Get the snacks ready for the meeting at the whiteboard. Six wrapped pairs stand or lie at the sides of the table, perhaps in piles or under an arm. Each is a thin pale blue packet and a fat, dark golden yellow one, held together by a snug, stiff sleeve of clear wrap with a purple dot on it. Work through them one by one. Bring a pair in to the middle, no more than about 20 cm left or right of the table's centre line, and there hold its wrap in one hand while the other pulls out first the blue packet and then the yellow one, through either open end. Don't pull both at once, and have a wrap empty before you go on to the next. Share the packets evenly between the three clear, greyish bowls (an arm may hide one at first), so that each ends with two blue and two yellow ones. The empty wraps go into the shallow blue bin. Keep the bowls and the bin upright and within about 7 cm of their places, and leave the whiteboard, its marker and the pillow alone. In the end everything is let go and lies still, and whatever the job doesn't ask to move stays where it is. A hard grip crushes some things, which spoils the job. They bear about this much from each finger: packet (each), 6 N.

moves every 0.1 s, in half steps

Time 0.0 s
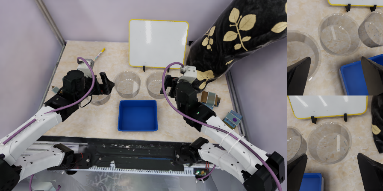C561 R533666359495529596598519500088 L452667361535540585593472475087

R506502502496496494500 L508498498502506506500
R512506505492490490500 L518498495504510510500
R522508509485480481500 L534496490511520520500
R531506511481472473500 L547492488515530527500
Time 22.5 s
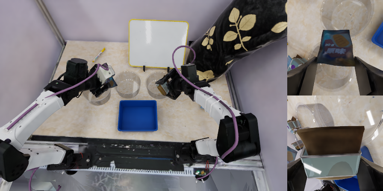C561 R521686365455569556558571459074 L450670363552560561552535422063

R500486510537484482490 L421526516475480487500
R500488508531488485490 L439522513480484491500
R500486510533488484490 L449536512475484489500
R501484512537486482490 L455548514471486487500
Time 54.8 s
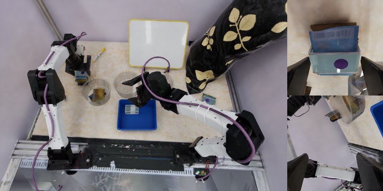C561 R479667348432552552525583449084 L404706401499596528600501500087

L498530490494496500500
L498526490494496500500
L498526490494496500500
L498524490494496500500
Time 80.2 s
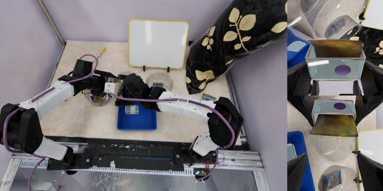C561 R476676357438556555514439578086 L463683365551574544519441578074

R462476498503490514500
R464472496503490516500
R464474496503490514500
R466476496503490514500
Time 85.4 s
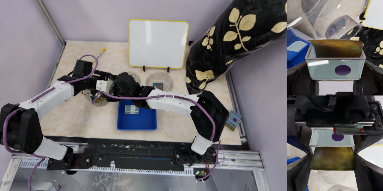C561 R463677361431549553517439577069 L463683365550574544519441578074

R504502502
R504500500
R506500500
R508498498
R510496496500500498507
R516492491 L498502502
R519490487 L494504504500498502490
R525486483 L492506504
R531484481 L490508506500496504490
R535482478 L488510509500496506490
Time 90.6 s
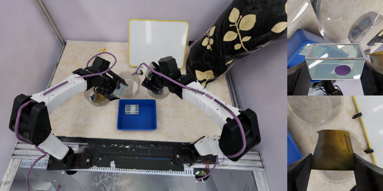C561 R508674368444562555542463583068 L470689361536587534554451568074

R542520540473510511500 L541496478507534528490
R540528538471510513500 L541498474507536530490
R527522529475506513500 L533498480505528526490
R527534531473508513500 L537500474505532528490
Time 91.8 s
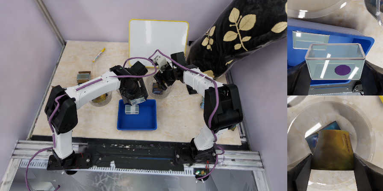C561 R524698380450575542561496579068 L492695349513596525595481523074

R492538506496498508500 L530512459506542540490
R492522506496496508500 L518514465506536538490
R492512506498496508500 L505526474506528534490
R492510506498496508500 L501532482505524530490
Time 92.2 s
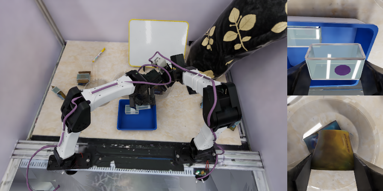C561 R524700381449575542561496579068 L498700343503597524600495506074

R492510504496496508500 L502540492505516522490
R492512502496496508500 L504542502505510514490
R494510500496498506500 L511528518506506508490
R496504500 L519514531508504504490
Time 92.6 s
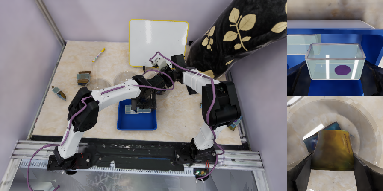C561 R523702381447574541560499580068 L498707342498597523600502501074

R496498500 L517502529508502502490
L515498531508502502490
L509500530506502502490
L505502528506502502490
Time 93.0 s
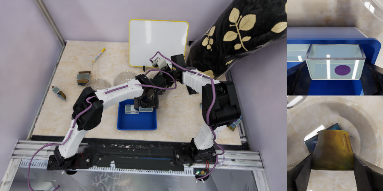C561 R523702381446574541560500580068 L501709345499597524600502500074

L499508522506500504490
L493506518506500502490
L495506514506498502490
L493508514506498502490
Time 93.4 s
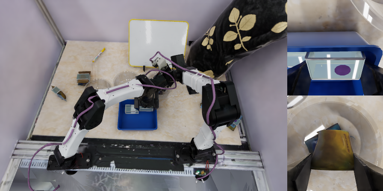C561 R523702381446574541560500580068 L501711346499597524600502499074

L488510511
L486514509
L484512509
L486502509
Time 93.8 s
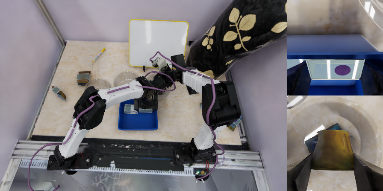C561 R523702381446574541560500580068 L500714346498597524600502499074

L490494510
L490488510
L490486510
L490486510
L492486510
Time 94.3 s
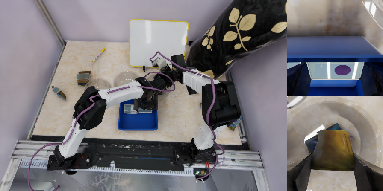C561 R523702381446574541560500580068 L500715346498597524600502499074

L492486510
L492486508
L492486506
L494486504
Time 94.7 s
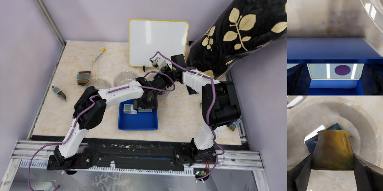C561 R523702381446574541560500580068 L500715347497597525600503499074

L496486502
L496488500
L498488498
L498492498
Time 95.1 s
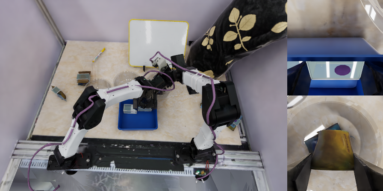C561 R523702381446574541560500580068 L499714347497596526600503500074

L500496498
hold
L502504496
L502502496
L500502496
L500502496
L500502496
L500502496
L500502496
L500502496
L500502496
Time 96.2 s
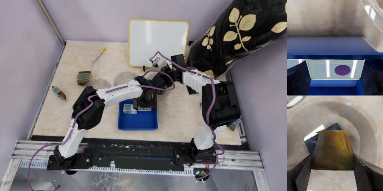C561 R523702381446574541560500580068 L499713348497596527600503500074

R500500500500500500519 L500502496498502500514
R500500500500500500519 L500502498498502500510
R502492498500500500515 L502490496498502500509
R504486496 L502480498
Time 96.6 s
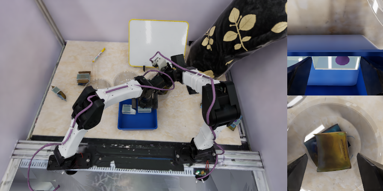C561 R523702381446574541560500580086 L499712347497596526600503500083

R510470492 L504458498
R514454489 L506438498
R533438486502504500500 L506420498506508498500
R550428490504508500500 L506414496510514496500
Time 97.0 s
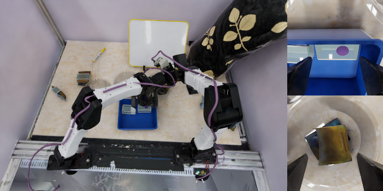C561 R526699379448575541562501578086 L498706347497597526600504499083

R570436491504514498500 L504424496514522497500
R580450490504518498500 L506436500518528497500
R586466488504520496500 L510448502522532499500
R559480487502512496500 L512468501518526499500
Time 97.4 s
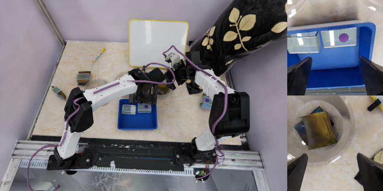C561 R539691379453574549572499570086 L497695346501595531599502489083

R559496477498514494500 L512478501520528501500
R565504469496518494500 L514484507522530501500
R580508464496524492500 L514482509524534501500
R590504458496532492500 L519474511528538499500
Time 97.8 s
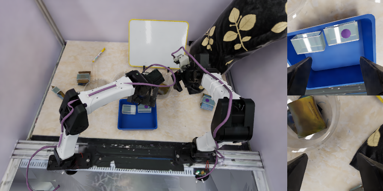C561 R550692376461575553579498561086 L495693346504593537597506476083

R588502458496536492500 L521468513530540497500
R568504459494530494500 L523470513530536497500
R562504451492536496500 L525468513532540496500
R559506443490542498500 L527466515534544496500
